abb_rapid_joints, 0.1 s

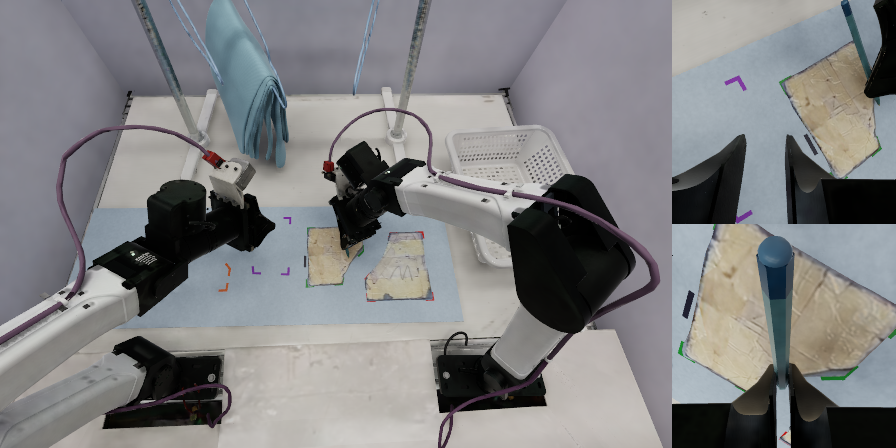R joints 38 108 70 -32 -14 14, 266 -33 45, 10 39 -91, 46 -83 -31, 7. L joints -26 61 29 2 10 -11, 271 129 131, 68 -54 -50, -48 -84 25, 24. Camera -10 7 692, 44 -3 -90, -1 -100 3
T_ROB_R: MoveAbsJ [37.9,107.9,69.8,-32.4,-14.5,13.7], vmax, fine, tool0;
T_ROB_R: g_MoveTo 7.0;
T_ROB_L: MoveAbsJ [-26.4,61.2,28.9,1.7,10.4,-10.7], vmax, fine, tool0;
T_ROB_L: g_MoveTo 24.0;

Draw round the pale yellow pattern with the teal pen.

T_ROB_R: MoveAbsJ [34.7,103.5,66.6,-26.5,-17.3,8.9], vmax, fine, tool0;
T_ROB_R: g_MoveTo 0.0;
T_ROB_L: MoveAbsJ [-33.9,67.2,27.7,14.2,5.8,-11.2], vmax, fine, tool0;
T_ROB_L: g_MoveTo 23.9;
